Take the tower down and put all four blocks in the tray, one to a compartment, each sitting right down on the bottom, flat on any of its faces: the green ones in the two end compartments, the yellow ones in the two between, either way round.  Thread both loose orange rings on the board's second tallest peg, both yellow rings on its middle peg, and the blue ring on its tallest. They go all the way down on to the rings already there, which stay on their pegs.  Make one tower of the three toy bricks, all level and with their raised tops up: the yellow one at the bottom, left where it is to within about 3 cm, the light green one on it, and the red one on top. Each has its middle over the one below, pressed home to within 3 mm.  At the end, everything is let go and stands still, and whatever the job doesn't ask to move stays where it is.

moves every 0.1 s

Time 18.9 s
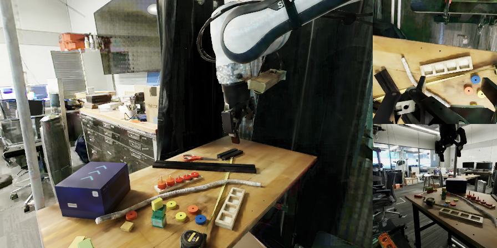C514 R541548388519598508435519427080e612466299

R491504500500501501493
R482508501499501501493
R468514501499502502494
R457519501499503503500
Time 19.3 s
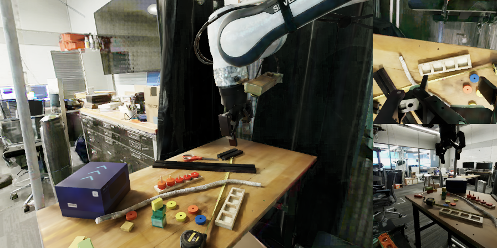C514 R537551389518598508434518427073e610466300

R452519502498503504500
R449519503498503504500
R448518504498504504500
R447518504498504504500
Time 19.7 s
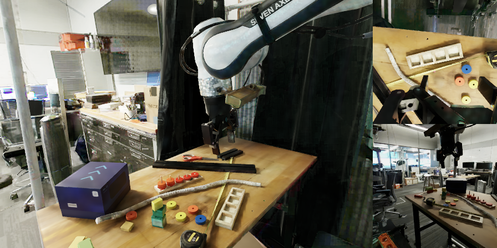C514 R525557389515599507432515428073e604464307

R459512503498503503500
R458513502498503503500
R456513502498504503500
R450515502498504504500
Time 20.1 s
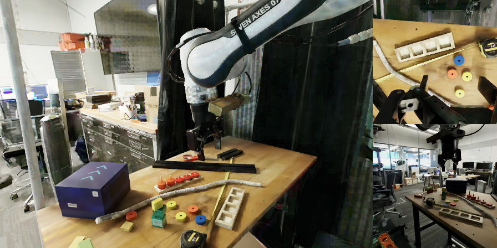C514 R514562390513599505431512429073e597464313

R459512502498503503500
R458513502498503503500
R456515503498504504500
R450516503498504504500
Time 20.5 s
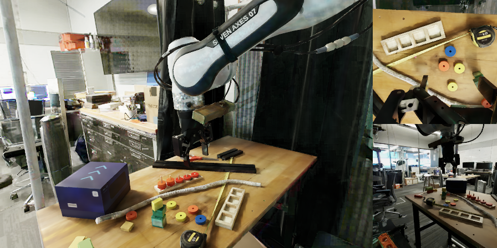C514 R504566390510599504429510430073e591465319

R460512502499504503500
R458514502498504503500
R455515502498504504500
R450517502498504504500
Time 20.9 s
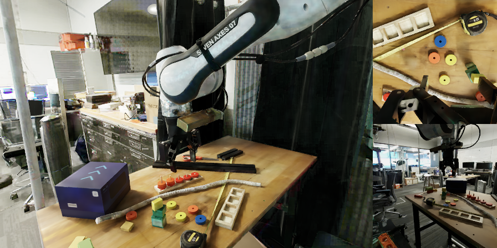C514 R493571391507600503427507432073e584466324

R460513501498503503500
R458516501498503503500
R456517502498504504500
R453518502499504504500
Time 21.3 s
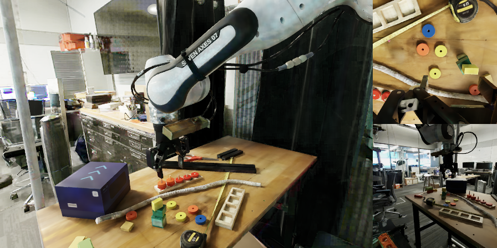C514 R483576391504600502426504433073e577469330

R460515502499503503500
R464515501499503503500
R469513502499503502500
R472511502499503502500
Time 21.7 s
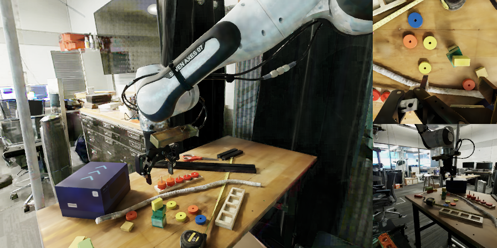C514 R475581391502600501425502434073e571472334

R474509502
R477508502
R480506502
R482505501
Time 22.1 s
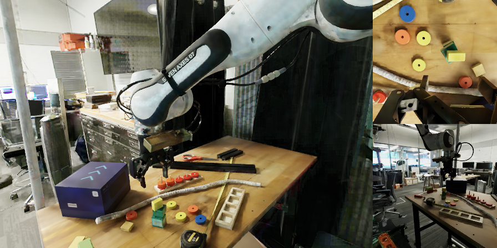C514 R470584392501600500424501435073e568474336

R483504501
R484504501
R484504502
R487503502
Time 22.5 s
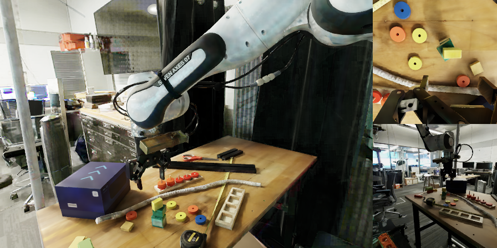C514 R467585392501600500424500435073e566476338

R489502502
R492500502
R493499502
R494499501
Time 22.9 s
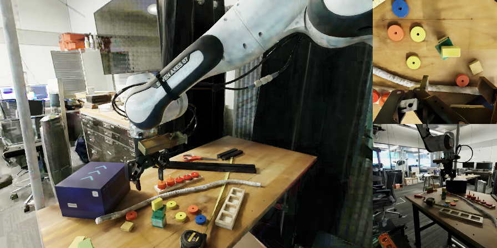C514 R466586392501600499424500435073e565476338

R494499501
R495499501
R497500502
R499500502
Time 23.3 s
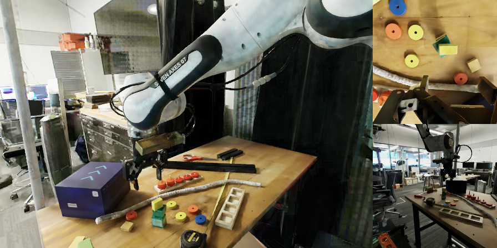C514 R465585392500600500423500436073e565477338

hold
hold
hold
hold
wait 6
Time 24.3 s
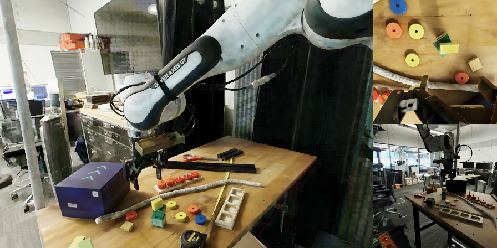C514 R465586392501600500423501436073e564477339

R505500495500499501482
R509500490500497501482
R513501487500497501485
R516501485500496501494
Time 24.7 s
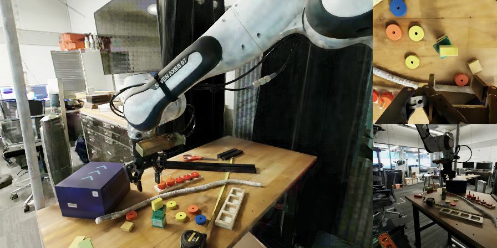C514 R466586391501600500424501436055e565476338

R516500485500496501500
R515499486500496501500
R514499486500496502500
R513500487500496502500
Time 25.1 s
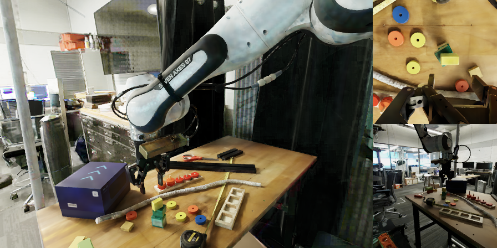C514 R469587389502600500425502434055e566475336

R513500487500496502500
R512500487500496502500
R509500489500496503500
R507499491500497503500
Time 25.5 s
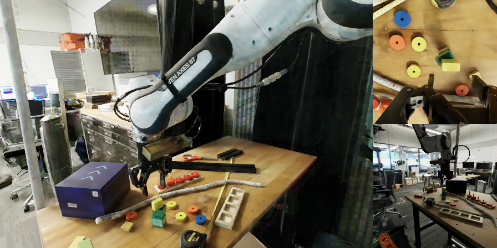C514 R471587387502600501426502433055e568474335

R506499493499497503500
R505498494499498502500
R504498494499498502500
R504498494499498502500
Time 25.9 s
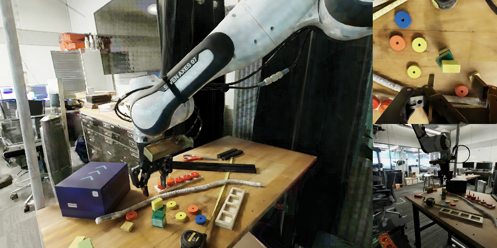C514 R471587386502600501426502432055e569473335

R503498494
R503498495
R502499498
hold
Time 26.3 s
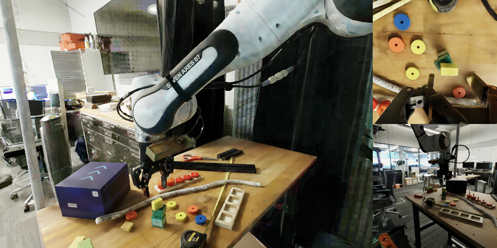C514 R472587385500600501427501431055e570473333

hold
R499501501
R498501500
R498501500
R498501500
R498501501
R498501501
R498501501
R498501501
R498501501
R498501501
R498501501
R498501501
R498501501
R498500501
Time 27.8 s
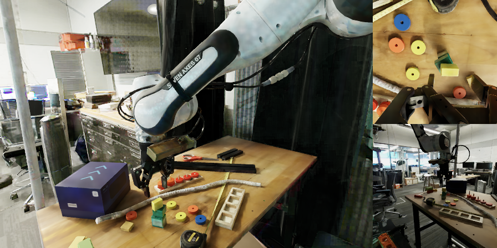C514 R472587385500600500427500431055e570473334

hold
hold
hold
hold
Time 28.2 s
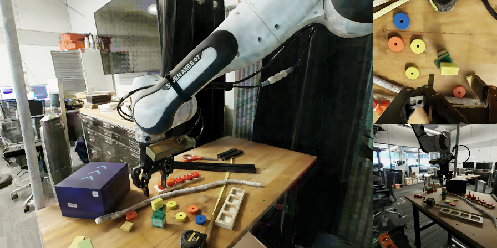C514 R472587385500600500427500431055e569473334

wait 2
R501510500e498502503
R501529500e492506510
R501538499e490509514
R502534500e492507512
R503522501
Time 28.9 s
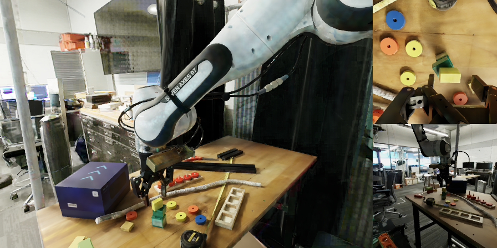C514 R471595385500600498427499431055e567475337

R504509501
R504500501
R504497501
R504497501
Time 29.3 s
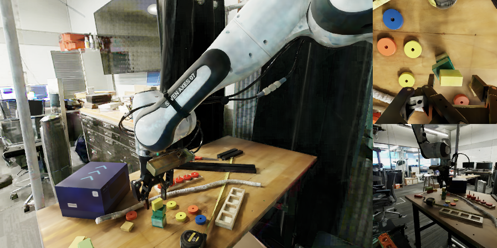C514 R471597385500600499427499431055e566476338

R505497501
R505498500
R505498499
R504499499
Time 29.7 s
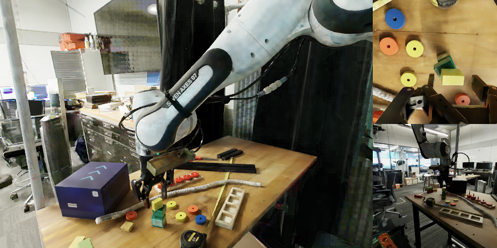C514 R471597385500600500427500431055e567475338

R503499499
hold
hold
hold
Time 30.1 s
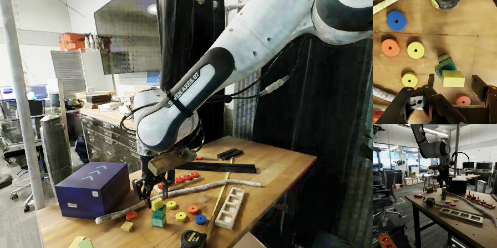C514 R472596385500600500427500431055e567475337

hold
hold
R499501500500500500460
R499501500500500500460
R499501500500500500460
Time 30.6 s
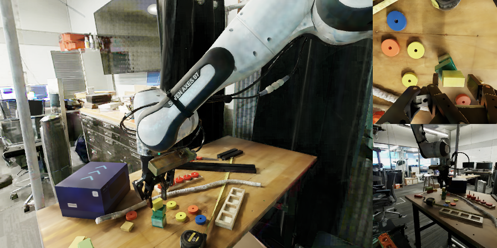C514 R472596385500600500427500431039e567475337

R499501500500500500460
R499501500500500500465
R499501500500500500469
R499501500500500500469
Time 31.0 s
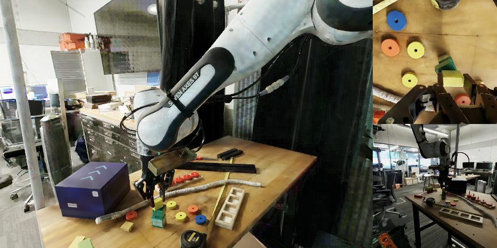C514 R472596385500600500427500431031e567475337

R499501500500500500469
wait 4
R500498499
R501494499
R501489499
R502483498
R515478504500497500490
R528474509499495500490
R534476510499494499490
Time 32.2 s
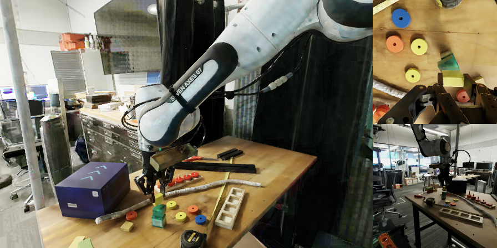C514 R474593387499600502428501430031e570473336

R545482511498492499490
R550488509497491499490
R552493508497491499490
R553497509497491499490
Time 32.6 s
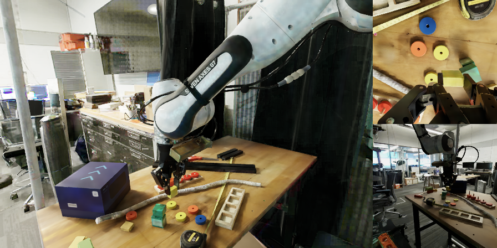C514 R486591392500600502433502426031e576470333

R553499509498491500490
R550500509498491501490
R549501510498491502490
R548502511498491502490
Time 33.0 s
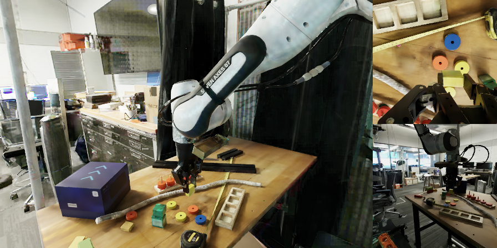C514 R500593397502600501439502421031e581468331

R546502511499491502490
R546503511499491502490
R546503511499491502490
R545503510499492503490
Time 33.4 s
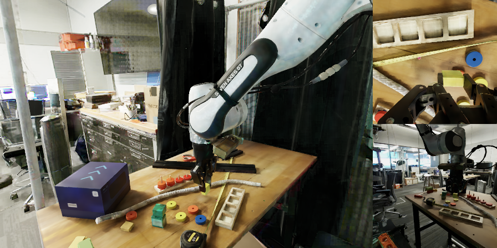C514 R514595401502600501444502417031e584467330

R545505511499492503490
R544507511499492503490
R541507510499492503490
R529504507499494503490
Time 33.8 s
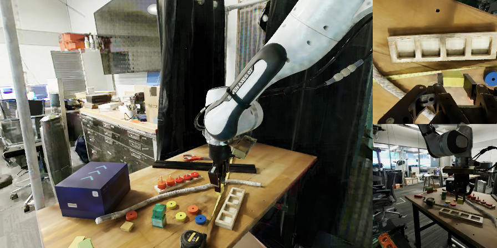C514 R526599406502600501450502414031e587467330

R524504505499495502490
R519504504499496502490
R517504503500496503490
R515504504500496503490
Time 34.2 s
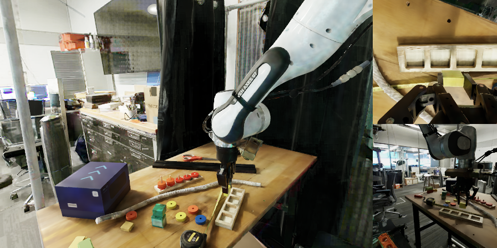C514 R532602407502600501452502412031e588467330

R514503504500497502490
R511502503499497502490
R510501504499497502490
R509502504499497502490
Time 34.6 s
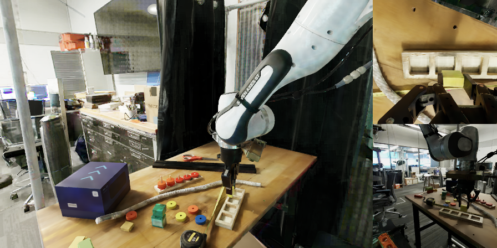C514 R536603408502600501453501412031e589467331

R509502504499498502490
R508503504499498502490
R505502503500498502490
R503501503500498502490
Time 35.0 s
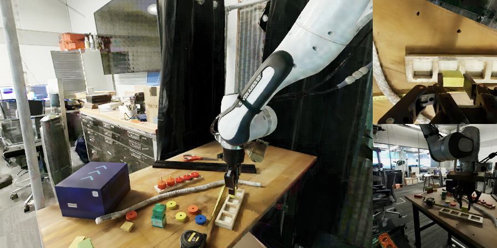C514 R538604408502600501454502411031e589467331

R501500502499498502490
R501499502
R501499503
R501499503
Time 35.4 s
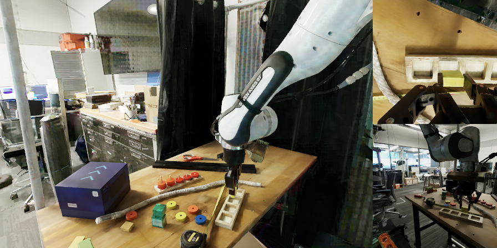C514 R538604408502600501454501411031e589467331

R501499502
R500499502
R499499501
R498499501
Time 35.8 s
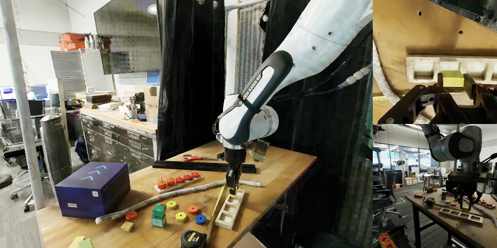C514 R538604409500600500455500411031e589467331

R498499501
R498499501
hold
hold
hold
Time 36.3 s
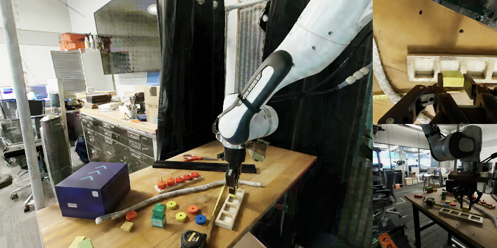C514 R538604409500600500455500411031e589467331

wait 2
R500503500
R501505502
R502507503
R503509505
R504510506
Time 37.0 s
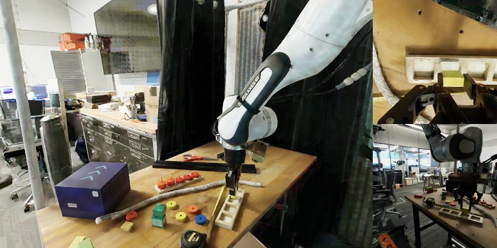C514 R538606409501600499455499411031e588467332

R504510508
R503507507
R502505506
R502503505
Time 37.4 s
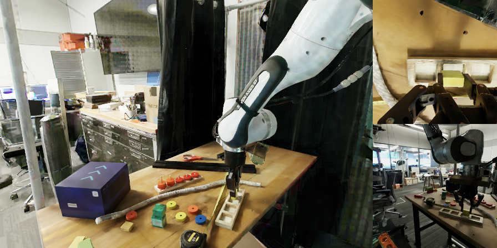C514 R539608410501600499455499411031e588468334

R501502504
R502501504
R502501504
R502501503
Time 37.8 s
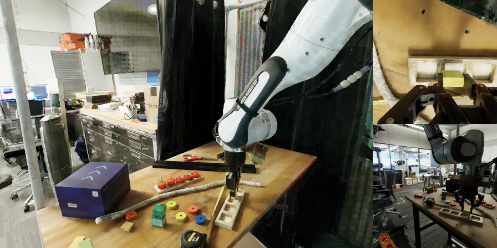C514 R539608411500600499455500411031e587468334

R502502502
R501502500
hold
hold
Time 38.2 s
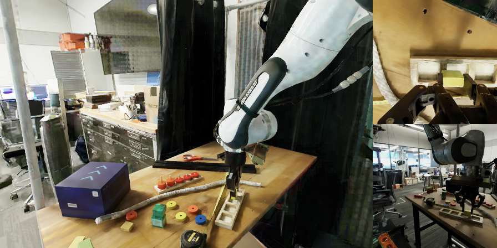C514 R539608411500600500455500411031e587468335

R500501499
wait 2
R500501499
hold
R500501499
R500501499
R500501499
R500501499
R500503499
R500505500
R500508500
R500510500
R500511499
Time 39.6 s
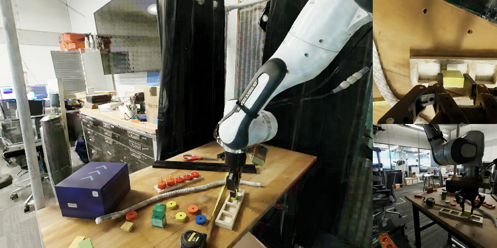C514 R539609411500600500455500411031e587468335

R500500500
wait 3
R499498497e501499497
R496495491e503497492
R495493488e504497489
R495493488e504497489
R496493489
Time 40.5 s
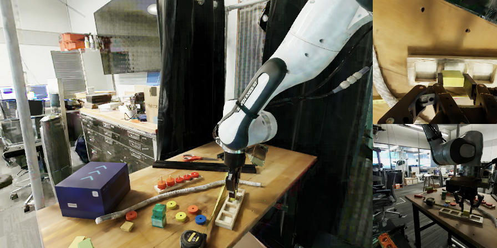C514 R538609410500600500456500410031e587468335

R498493492
R499493494
R500493494
R500494494
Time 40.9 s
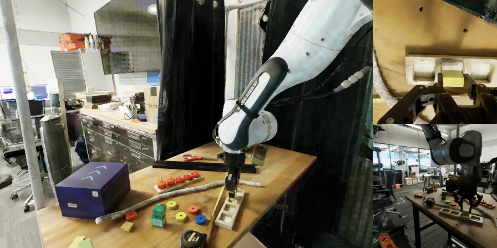C514 R538608409500600500456500410031e587468334

R500495495
R500497496
R501499498
hold
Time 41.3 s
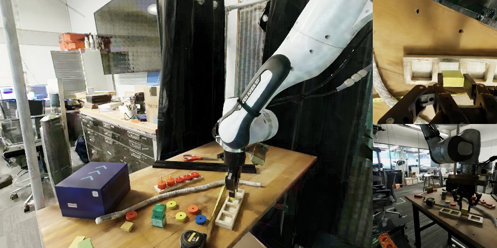C514 R538607408500600500455500411031e588467332

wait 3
R500502501
R500502501
R500502501
R500502501
R500503501
R500503501
R500503502
R500503502
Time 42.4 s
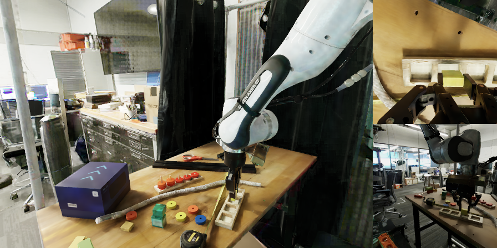C514 R538607408500600499455500411031e588467333

R499502502
R499502503
R499501503
R499501503
R498501504
R498501504
R498501504
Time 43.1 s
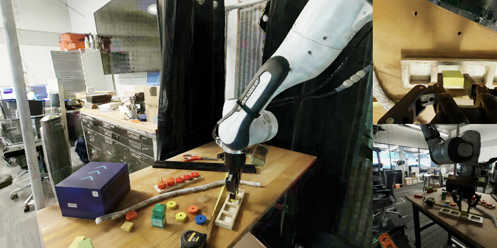C514 R538608408501600499455499411031e588467333

R499501504
R499501503
R500501502
R500501501
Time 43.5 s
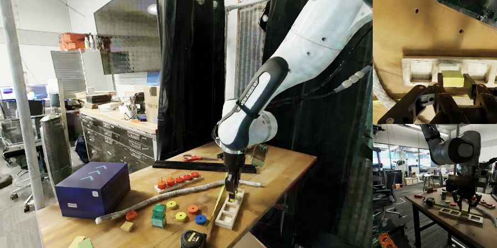C514 R538608408500600500455500411031e587468334

R501501500
hold
R501501500
hold
R501501500
hold
R501502500
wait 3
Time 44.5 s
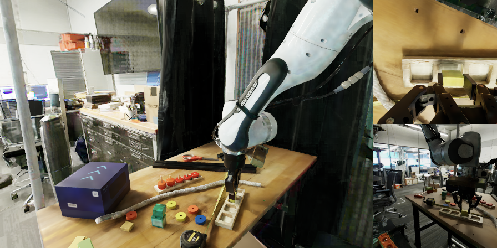C514 R538609408500600500455500411031e587468334

R500501499
R500501499
R500503500
R500505500
R500507500
R500508500
R500507499
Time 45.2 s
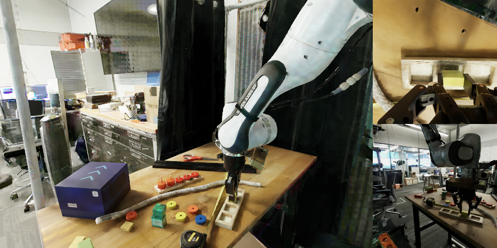C514 R538611409500600500455500411031e586468335

R501505498
R501503498
R501501499
hold
R501501499
R501501499
R501501498
R501501498
R501501499
